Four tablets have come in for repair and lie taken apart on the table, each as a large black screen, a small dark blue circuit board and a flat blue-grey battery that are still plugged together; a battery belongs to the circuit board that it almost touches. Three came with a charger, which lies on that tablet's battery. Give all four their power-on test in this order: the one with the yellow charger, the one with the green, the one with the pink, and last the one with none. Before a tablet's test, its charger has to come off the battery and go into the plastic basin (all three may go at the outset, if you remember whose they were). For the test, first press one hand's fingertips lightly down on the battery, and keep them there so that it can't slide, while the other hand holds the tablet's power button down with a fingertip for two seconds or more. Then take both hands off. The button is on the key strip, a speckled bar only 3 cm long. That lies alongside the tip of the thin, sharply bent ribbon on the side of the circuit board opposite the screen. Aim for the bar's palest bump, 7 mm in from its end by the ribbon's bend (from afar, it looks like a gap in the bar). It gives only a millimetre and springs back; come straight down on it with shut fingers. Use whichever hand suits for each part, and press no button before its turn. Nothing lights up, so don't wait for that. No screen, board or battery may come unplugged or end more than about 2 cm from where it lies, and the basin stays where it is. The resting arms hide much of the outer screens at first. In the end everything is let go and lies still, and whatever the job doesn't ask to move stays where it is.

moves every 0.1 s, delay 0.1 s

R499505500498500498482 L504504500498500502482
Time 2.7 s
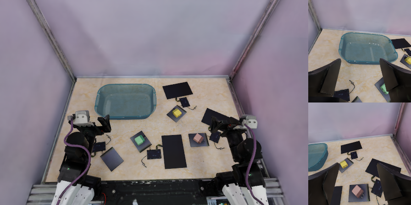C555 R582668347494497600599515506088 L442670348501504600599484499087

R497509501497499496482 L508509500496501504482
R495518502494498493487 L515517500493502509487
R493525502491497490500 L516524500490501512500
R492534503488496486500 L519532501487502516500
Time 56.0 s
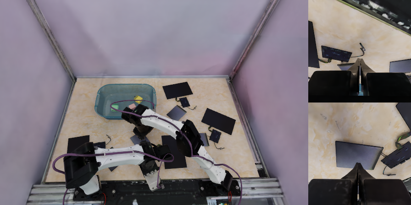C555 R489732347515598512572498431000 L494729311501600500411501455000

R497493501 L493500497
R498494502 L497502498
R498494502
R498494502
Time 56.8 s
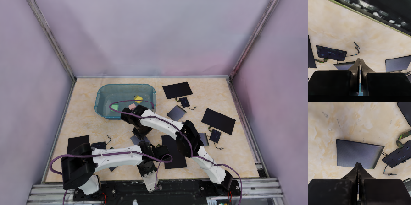C555 R488731347515598514572499431000 L492729310499600499410498456000

R500497500
R500497500
hold
hold
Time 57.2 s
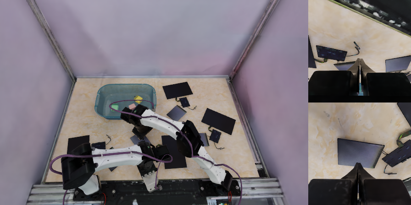C555 R488730347514598514572500431000 L492729310499600499410498456000

hold
R501502500
R501502500
R500502500
R500502500
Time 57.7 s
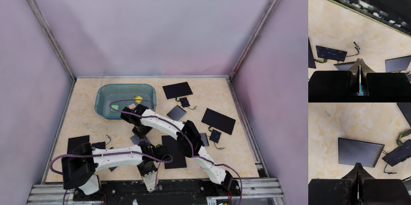C555 R488730347514598514572500431000 L492729310498600499410498456000

R501502499
R501502500
R500509500 L501501501
R500515500 L501503502
R500516499 L501503502
R502519499 L501506502
R502518499 L501509503
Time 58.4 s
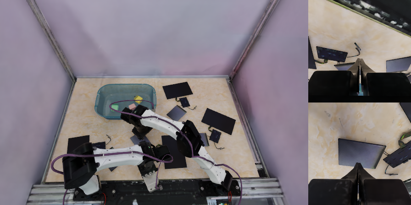C555 R488731347513598514572500431000 L492730310499600499410498456000

R501515499 L500508502
R502514499 L498510501
R502514499499500498500 L496510501
R503514498 L496510501
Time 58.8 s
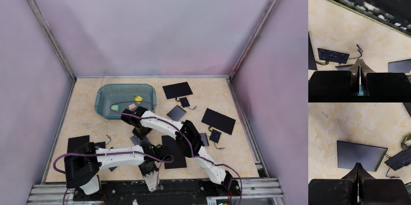C555 R488734347513598515572501431000 L493731311499600499410499456000

R503514498498500498500 L496510501
R504515498498500497500 L497509501
R504516497498500497500 L497508501
R504517497498500497500 L496507501
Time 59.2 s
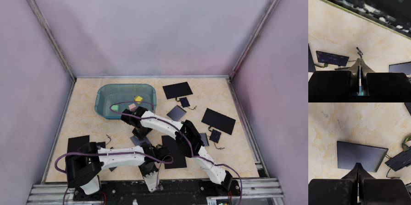C555 R488734347513598515572501431000 L493734311499600499410499456000

R505517497498500496500 L496506501
R505518497497500496500 L495505501
R506519496497500496500 L495505501
R505519496497500496500 L495504500
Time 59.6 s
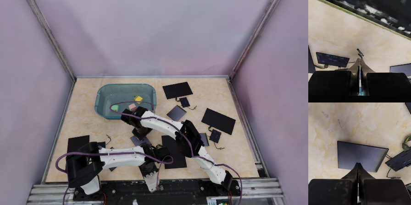C555 R487734347513598515572501431000 L493734311500600499410499456000

R506519496497500496500 L495504500
R506519496497500496500 L495504501
R506519496497500496500 L495503500
R506519496497500496500 L495503500
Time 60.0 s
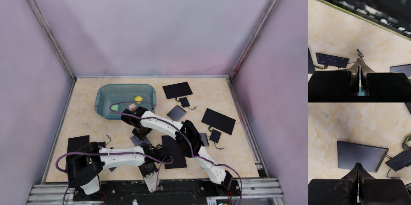C555 R487734347513598515572501431000 L493735311500600499410499456000

R505518497497500496500 L497501501
R504515498498500497500
R502510499
R502507499
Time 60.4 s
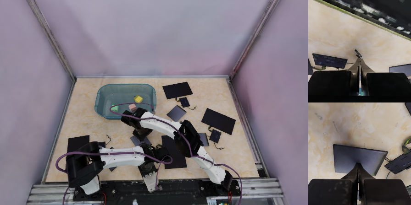C555 R488737346515598513572498431000 L492736311499600499410498456000

R502507499
R502507499
R502507499 L500501500
R502507499 L500503500
R502507499 L500504500
R502507499 L499505500
R502507499 L500505500
R502507499 L500505500
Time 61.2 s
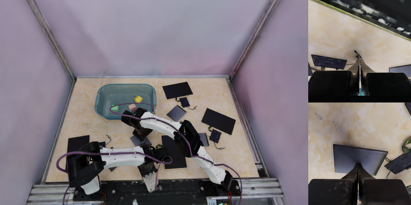C555 R488737346515598513572498431000 L492736311498600498410498456000

R502507499 L501505501
R502507499 L500505500
R502507499 L500505500
R502507499 L500505500
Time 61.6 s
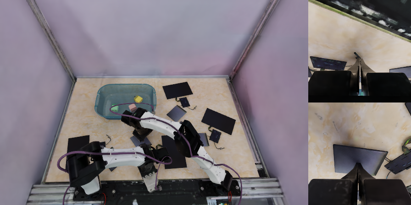C555 R488737346515598513572498431000 L492738311498600498410498456000

R502507499 L500504500
R502507499 L500504500
R502507499 L500504500
R502507499 L500504500
R502507499 L500504500
R502507499 L500503500
R502507499 L500503500
R502507499 L500503500
R502507499 L500503500
R502507499 L500503500
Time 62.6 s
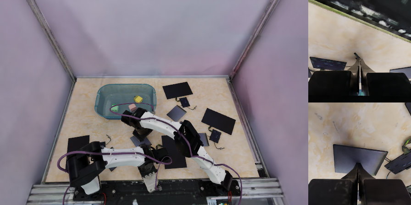C555 R488737346515598513572498431000 L492738311499600499410498456000

R502507499 L500503500
R502507499 L500503500
R502507499 L500503500
R502507499 L500503500
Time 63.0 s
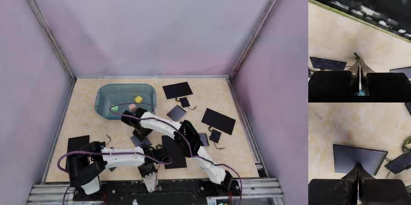C555 R488737346515598513572498431000 L492738311499600499410498456000

R502507499 L500503500
R502507499 L500503500
R502507499 L500503500
R502507499 L500503500
